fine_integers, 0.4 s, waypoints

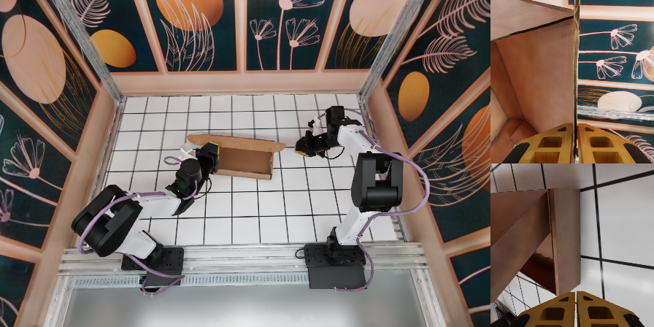R 361 -204 114, 20 62 -76, -11 -76 -64, 0. L 341 91 186, 92 -38 -12, 12 -2 99, 1. Camera -167 2 965, 49 -1 -87, -2 -100 0
36095,-20368,11380,-24359,2190,-1995,0,34124,9110,18554,14511,10000,8536,137

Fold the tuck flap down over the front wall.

33027,-20504,13773,-24398,2232,-1921,4000,30936,9552,15619,15476,10982,7764,0
